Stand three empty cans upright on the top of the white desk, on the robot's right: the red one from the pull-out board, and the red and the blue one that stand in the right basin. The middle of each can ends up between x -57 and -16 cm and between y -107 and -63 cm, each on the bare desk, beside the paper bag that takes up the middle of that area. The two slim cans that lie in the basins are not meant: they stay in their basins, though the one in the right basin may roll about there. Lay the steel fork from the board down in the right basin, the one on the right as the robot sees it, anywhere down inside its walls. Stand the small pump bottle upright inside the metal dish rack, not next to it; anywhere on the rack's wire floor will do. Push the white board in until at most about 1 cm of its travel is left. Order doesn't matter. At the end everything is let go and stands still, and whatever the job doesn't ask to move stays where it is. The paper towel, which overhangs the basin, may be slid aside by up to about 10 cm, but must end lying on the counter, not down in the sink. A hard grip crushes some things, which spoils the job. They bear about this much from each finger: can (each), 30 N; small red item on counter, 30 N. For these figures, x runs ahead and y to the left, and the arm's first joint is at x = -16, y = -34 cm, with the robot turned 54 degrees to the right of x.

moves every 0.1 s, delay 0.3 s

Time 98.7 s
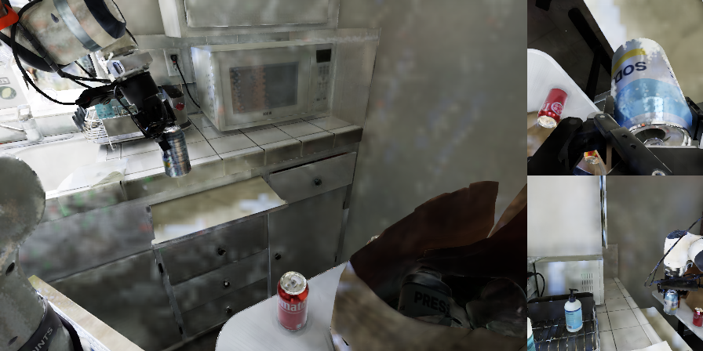C529 R445563400535594495507502600062e418454293

R543512481
R543513481502497500500
R541514482501496500500
R541516481501496500500
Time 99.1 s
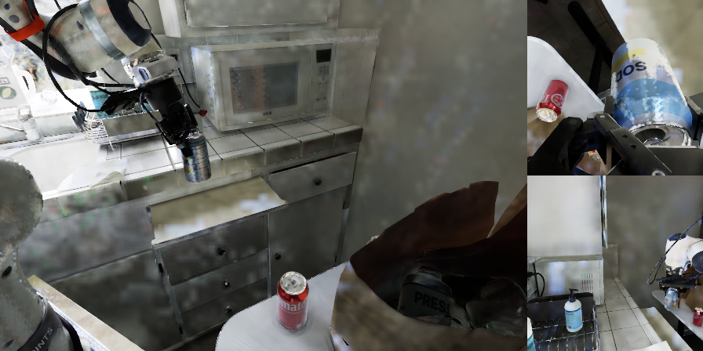C529 R458566396534594495510502599062e419454293

R541517481501496499500
R542518481501496499500
R529515485500496499500
R528515484500496499500
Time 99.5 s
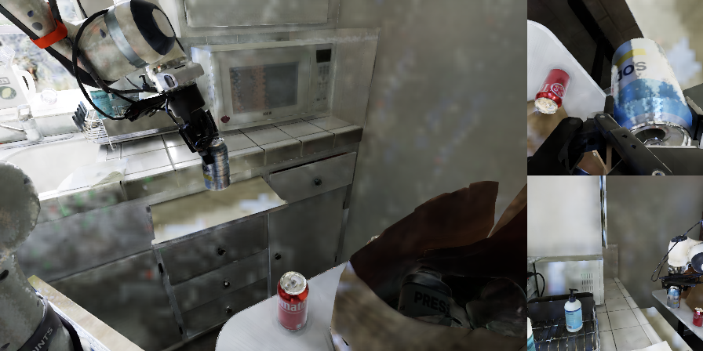C529 R472569391533594495511501599062e420454292

R530516483500496499500
R535519480501496499500
R530517483501496500500
R530518481500496500500
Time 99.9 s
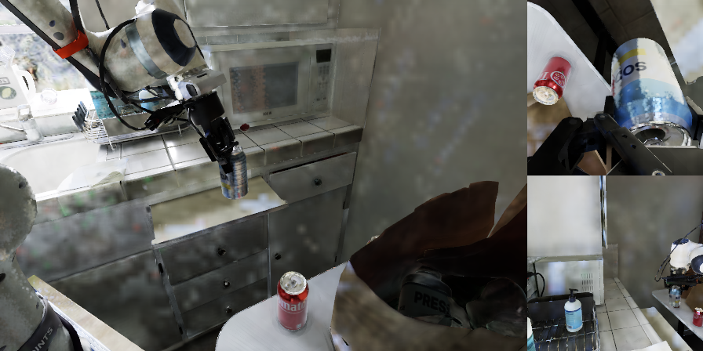C529 R482572387534594495511501599062e421454294

R530518480500495499500
R534519478500495499500
R528517482500496499500
R528518481500496499500
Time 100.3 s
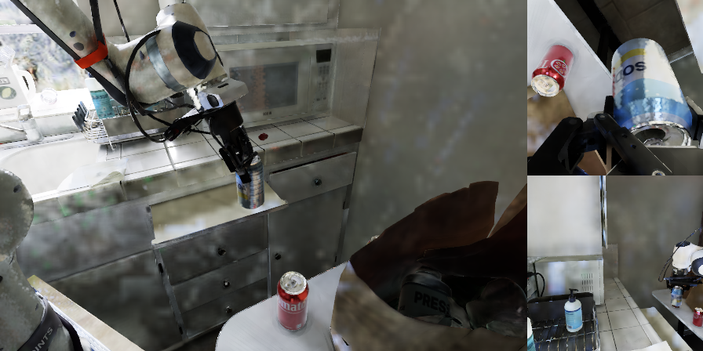C529 R493576382533594496511501599062e423454296

R530519481500496499500
R535520479500496499500
R529517483500496499500
R531517483500496499500
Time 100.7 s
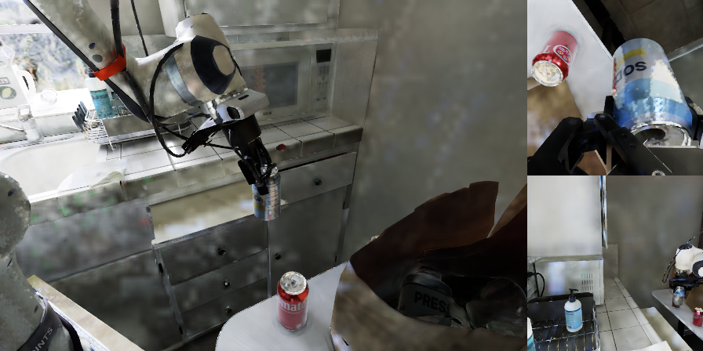C529 R502581376534594496511501599062e424454300

R532519484500496499500
R536521482500496500500
R529519485500497500500
R530521485500497500500
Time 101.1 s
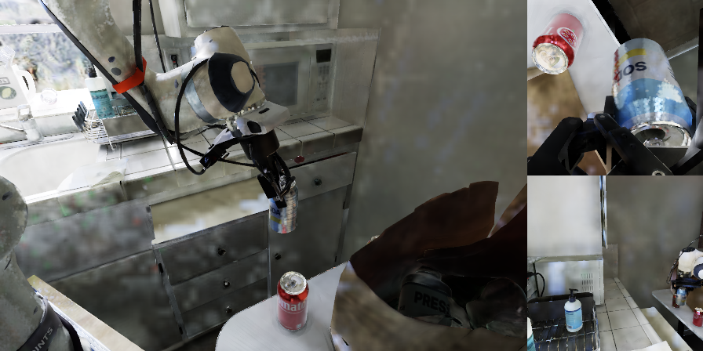C529 R511585370534594496511500599062e426455305

R531523485500497500500
R534526483500497500500
R529522485500497500500
R529525485499497499500
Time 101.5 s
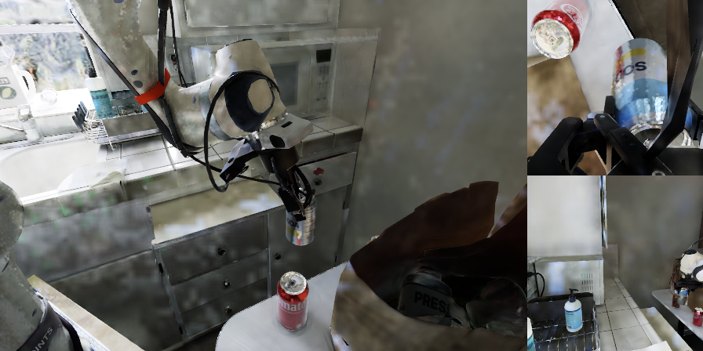C529 R521590365534594496510500599062e429457312

R528529487500497500500
R530533486500497500500
R523527489500497500500
R521531490500497500500
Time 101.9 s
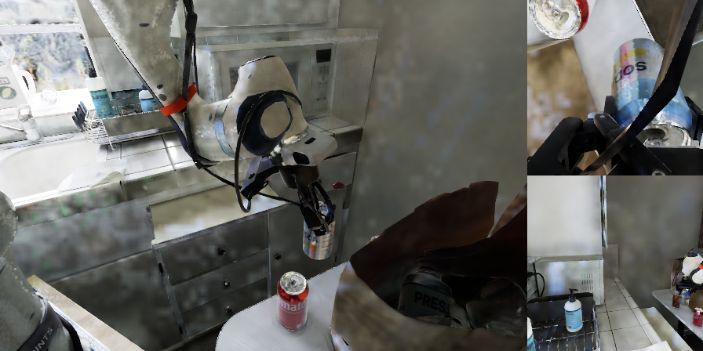C529 R530596359534594496510500599062e434460321

R519535492500497500500
R519539493501497500500
R514530495
R512530496
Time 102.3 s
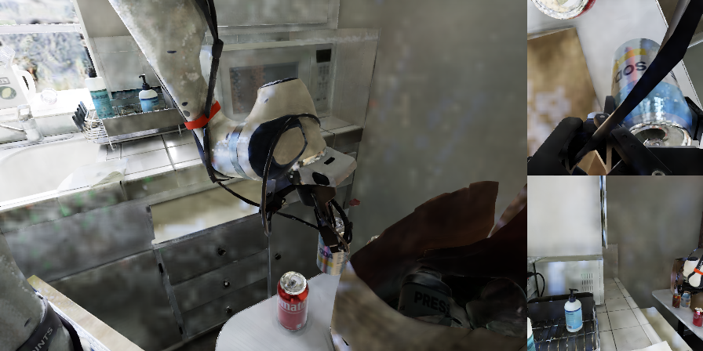C529 R538604355534594496510501600062e441465327

R510526498
R508525500
R506519500
R503517501
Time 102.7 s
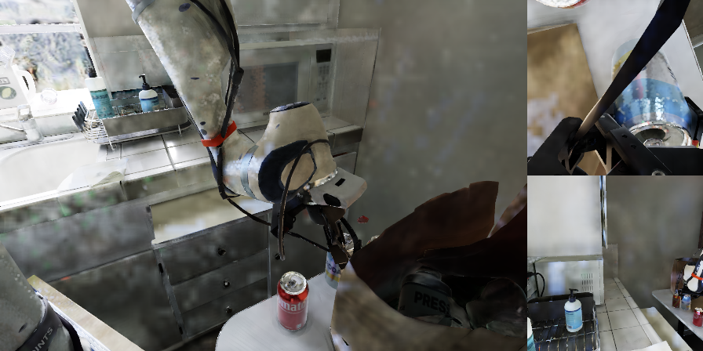C529 R542612352534594495509502600062e448470332

R501515502
R499514503
R498514503
R498513503
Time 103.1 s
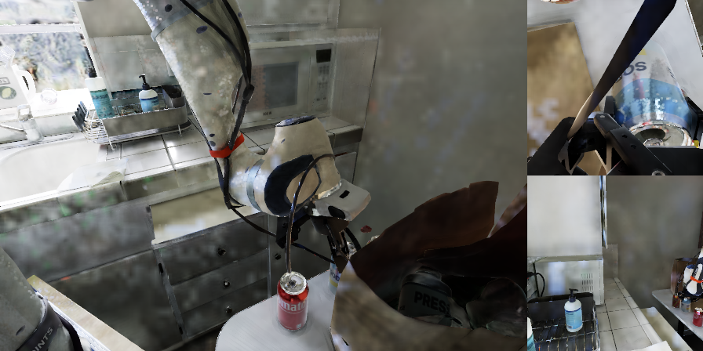C529 R544618351534594495509502600062e452474334

R498513503
R499513502
R499511502
R499508502
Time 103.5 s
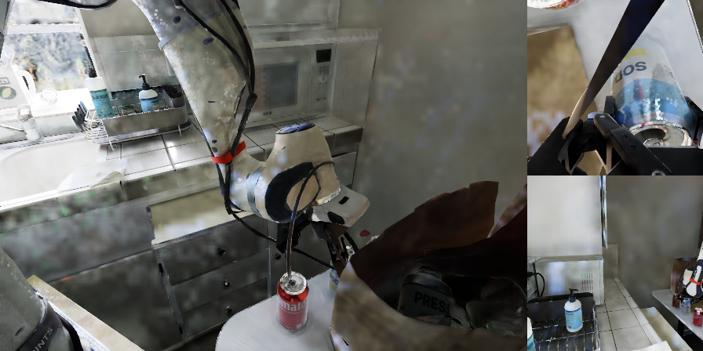C529 R544621351534594495509502600062e454476336

R498505502
R498503503
R497502503
R497502501
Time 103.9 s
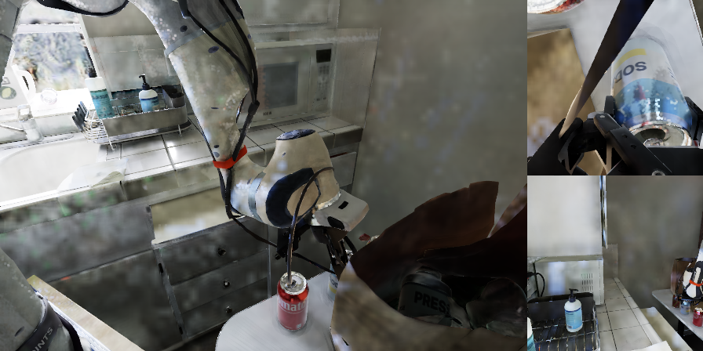C529 R544623351534594495509502600062e455478337

R498501500
R497501499
R497500499
R497500500
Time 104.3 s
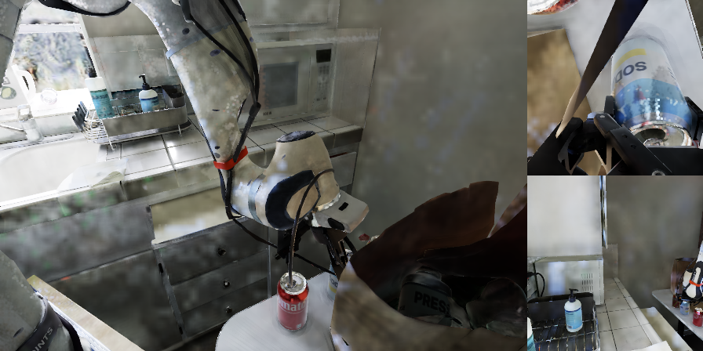C529 R545624352534594497508501600062e456478336

R497500500
R497499499
R498499499
hold
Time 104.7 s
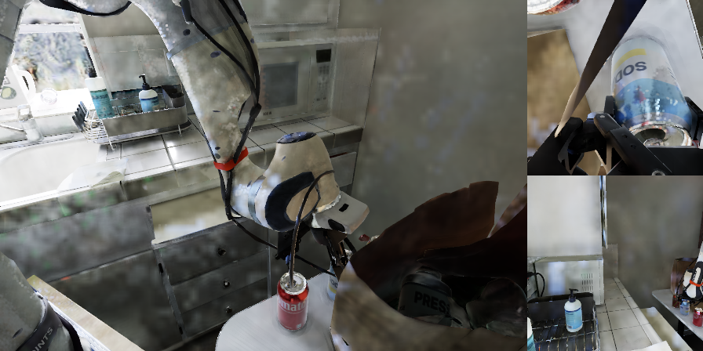C529 R544624352534594497507500600062e456478336

hold
hold
R500498500500500500525
R500498500500500500525
R500498500500500500523
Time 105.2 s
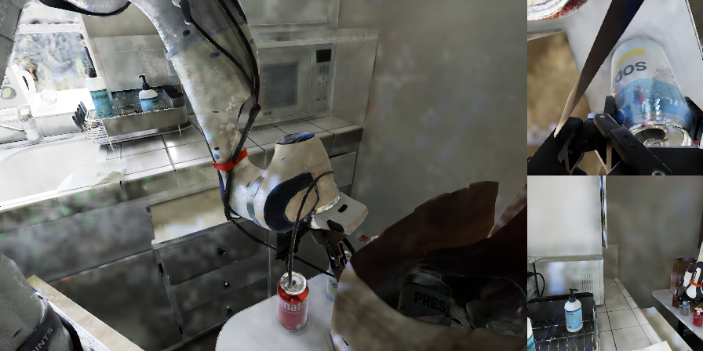C529 R544625352534594497507500600062e456478336

R500498500500500500514
R500498500500500500505
hold
hold
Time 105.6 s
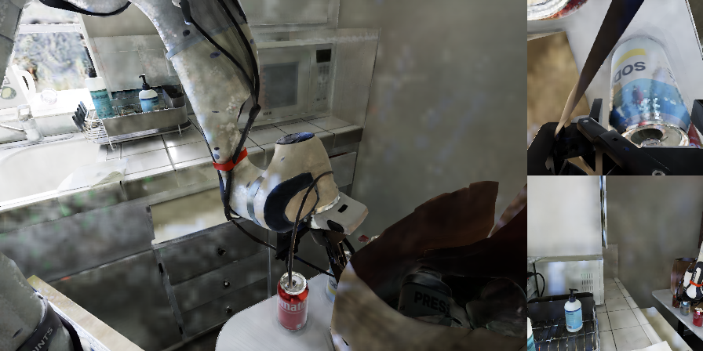C529 R544625352534594497507500600085e456478336

hold
hold
hold
hold
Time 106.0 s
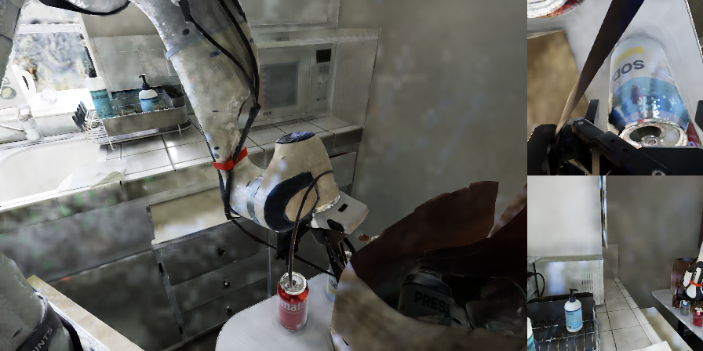C529 R544624352534594498507500600088e456478335

hold
R497487499
R495473500
R492463500500501502500
R487457501501503504500
R478456506504505508460
R471456510506507510460
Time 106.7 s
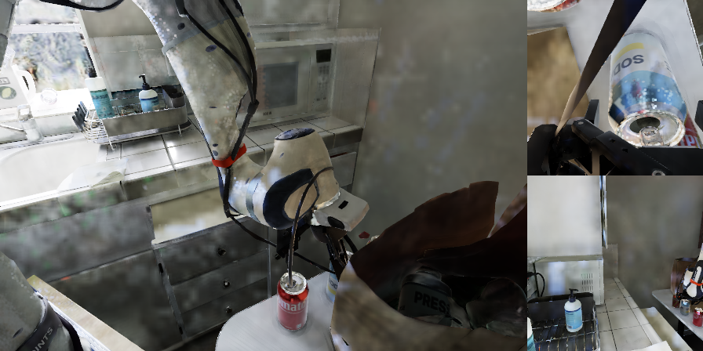C529 R544622352535594498507499600088e455477335

R463463517507508512460
R459469521508508512460
R463477519507507511460
R463485520507507511460
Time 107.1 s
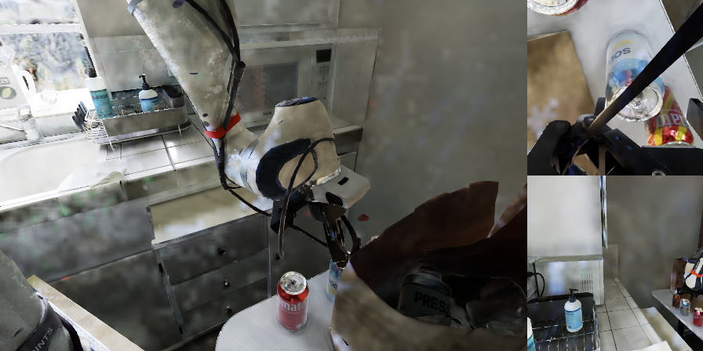C529 R540609354529596500513496599071e447468326

R463491522507508511460
R462494524507509511461
R462499527507509512470
R462502528507509512479
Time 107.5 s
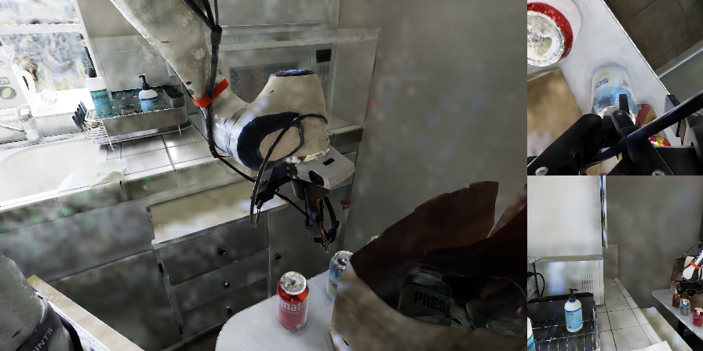C529 R528602361519598506521490597034e440462320

R464505528507509512489
R466510528507509512500
R467514528507509512500
R469517528507509512500
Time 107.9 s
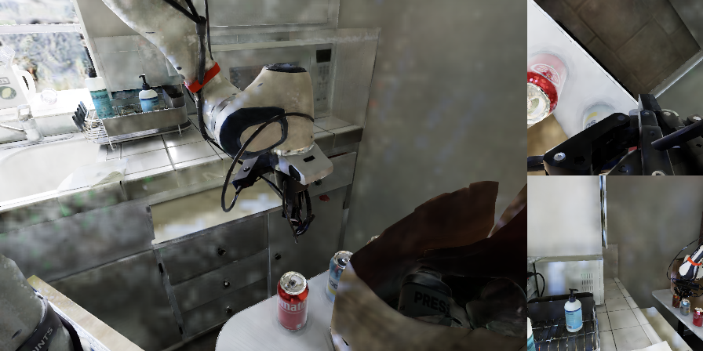C529 R516602370508599513531485594001e437460319

R472523528507509512500
R475530529506509512500
R478534529506509513500
R484537528506509512500
